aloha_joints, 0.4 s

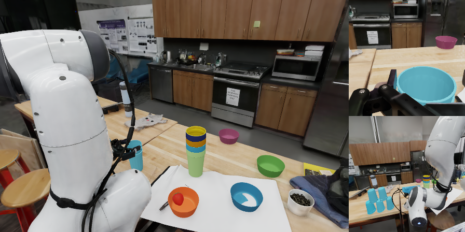R joints 73 4 -7 -155 -98 99 -20, 259 -384 158, -23 -97 -10, -97 24 -1, 88. Camera -299 156 653, 47 -77 -43, -86 -51 -4
[1.270, 0.075, -0.122, -2.709, -1.711, 1.722, -0.346, 1.00]

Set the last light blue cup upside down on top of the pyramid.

[1.267, 0.115, -0.127, -2.679, -1.713, 1.721, -0.341, 0.95]
